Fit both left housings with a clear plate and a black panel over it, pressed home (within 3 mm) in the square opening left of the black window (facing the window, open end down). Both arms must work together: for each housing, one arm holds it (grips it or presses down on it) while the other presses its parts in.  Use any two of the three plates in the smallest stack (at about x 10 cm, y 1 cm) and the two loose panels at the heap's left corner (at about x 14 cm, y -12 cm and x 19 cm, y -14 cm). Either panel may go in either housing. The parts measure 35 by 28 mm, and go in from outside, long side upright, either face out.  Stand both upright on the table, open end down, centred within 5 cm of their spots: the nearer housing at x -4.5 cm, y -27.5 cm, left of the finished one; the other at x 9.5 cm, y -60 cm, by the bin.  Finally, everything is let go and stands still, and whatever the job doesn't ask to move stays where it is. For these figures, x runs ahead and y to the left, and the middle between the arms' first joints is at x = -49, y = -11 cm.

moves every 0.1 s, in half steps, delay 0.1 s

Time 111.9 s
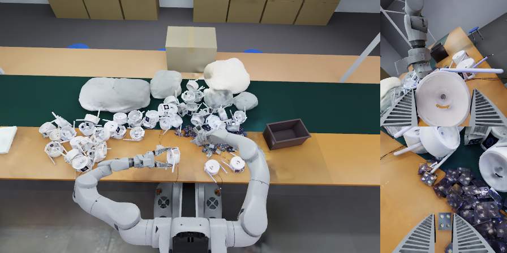C557 R511838443466585540578501563033e580721349 L476807393594523527511555417104e388727326

hold
hold
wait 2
R497506503
R495510506
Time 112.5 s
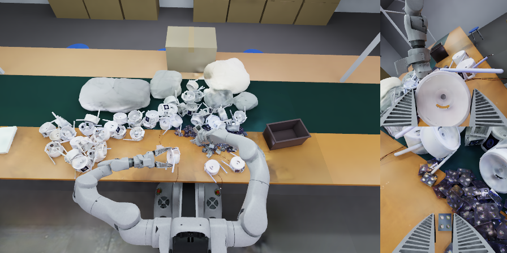C557 R511838443466585540578501563033e580722350 L476807393594523527511555417104e388727326

R495512506
R497508503
R500510500500502500500
R500510500
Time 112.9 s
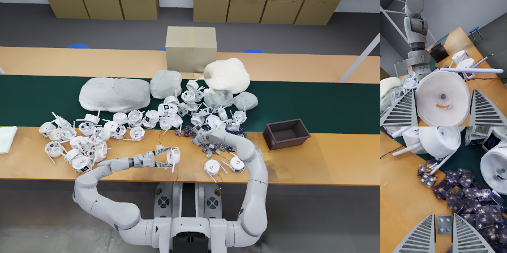C557 R510840444466585540578501563033e578723350 L476807393594523527511555417104e388727326

R502508501
R502506501
R503506500
R503508500
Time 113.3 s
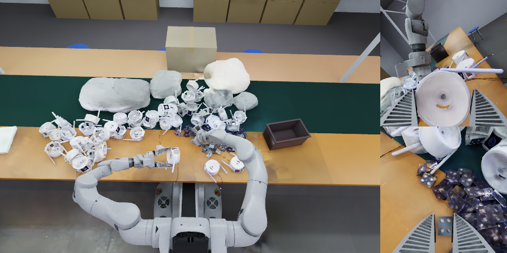C557 R510841445466585541578501562033e578724350 L476807393594523527511555417104e388727326

R504508498
R504508495
R504508495
R504508495
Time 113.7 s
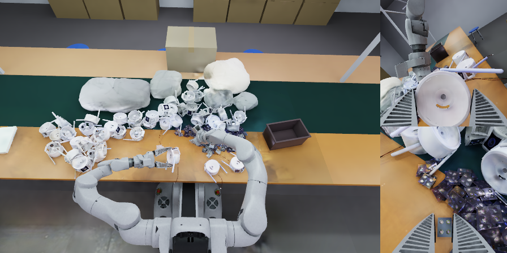C557 R509841445466584541578501562033e578725350 L476807393594523527511555417104e388727326

R504508495
R505506494
R505506494
R505506494
R505506497
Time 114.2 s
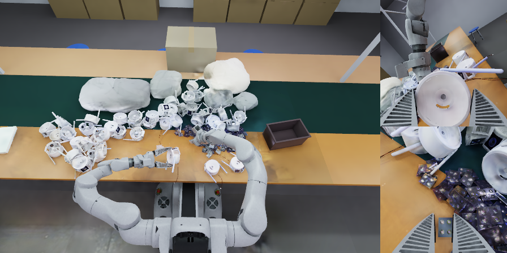C557 R509841445466584541578501562033e577725350 L476807393594523527511555417104e388727326

R505506497
R506502499
R504502501
R504502501
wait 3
R503500500501500498484
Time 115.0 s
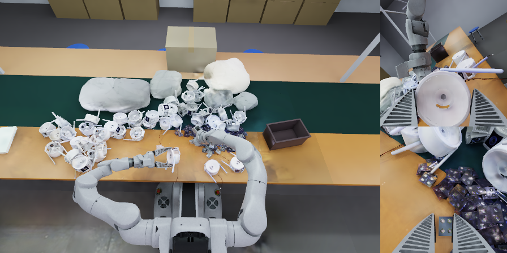C557 R509842444466585541578501562033e578725350 L476807393594523527511555417104e388727326

R501500498501500498484
R497500497500498500493
hold
hold
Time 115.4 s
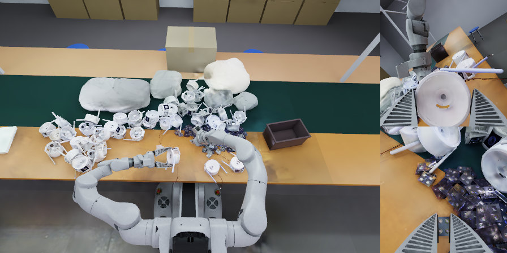C557 R510842445466585541578501562021e578725350 L476807393594523527511555417104e388727326

hold
R498500499500500500506
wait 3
R497486497500498500500
R497470495502496501500
R491450482502484504500
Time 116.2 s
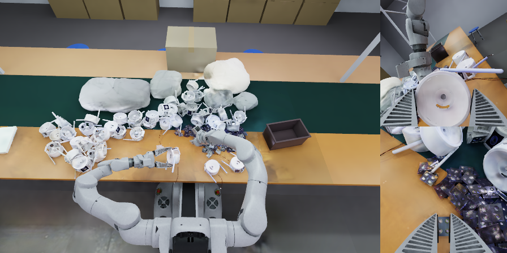C557 R509840443466585540577501564021e580722349 L476807393594523527511555417104e388727326

R484438472504474508500
R478428467504470511500
R476426463504468511500
R475426461506466512500
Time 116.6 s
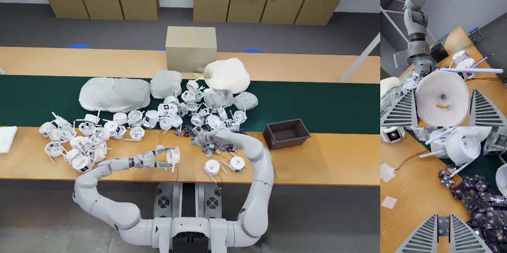C557 R506829434453582532561504579021e586714347 L476807393594523527511555417104e388727326

R474426459506466512500
R474426459504466511500
R474424459504466511500
R474426459504466511500
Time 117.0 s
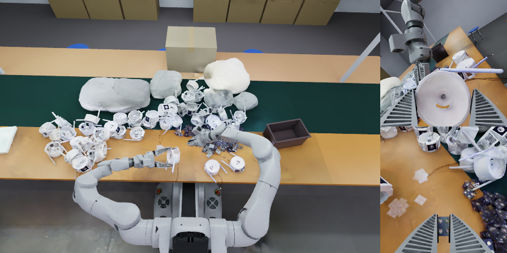C557 R501816424441578520539506592021e592707345 L476807393594523527511555417104e388727326

R476428457504464511500
R476430457504464511500
R476430460506466512500
R476428460506466512500
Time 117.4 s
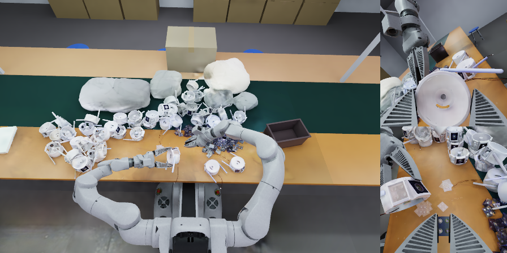C557 R496804413432573505513506599021e594704343 L476807393594523527511555417104e388727326

R474428459504466511500
R472426459504464511500
R470426458506464512500e493506505
R469440459506468512500e492510507
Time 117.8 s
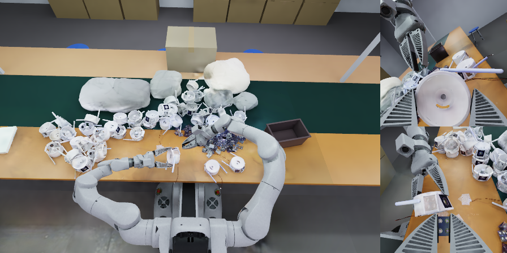C557 R491790404428569488487504599021e593703343 L476807393594523527511555417104e388727326

R470456460502472510500
R472482477502484504500
R474500491503494503500
R480506496
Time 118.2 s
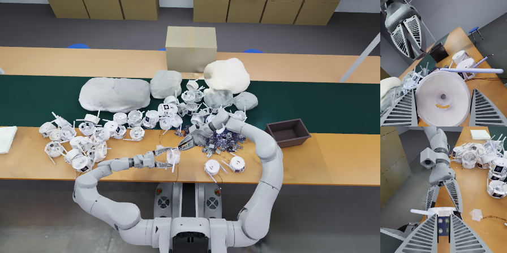C557 R487787398428566480475502597021e591704345 L476807393594523527511555417104e388727326

R480504496
R481502498
R484500497
R484498497
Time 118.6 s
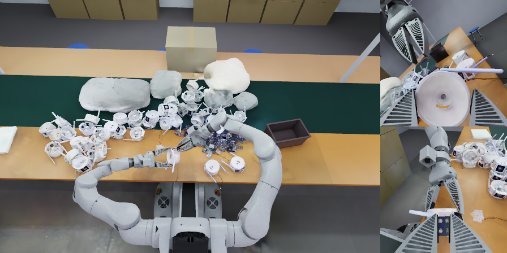C557 R485789398428566480475502597021e591705345 L476807393594523527511555417104e388727326

R483498499
R484498500
R487496500
R492494501
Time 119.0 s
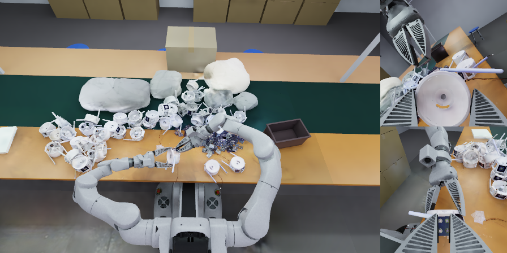C557 R484790397428566480475502597021e590705346 L476807393594523527511555417104e388727326

R493492502
R492492504
R492492504
R493492502
R496496502
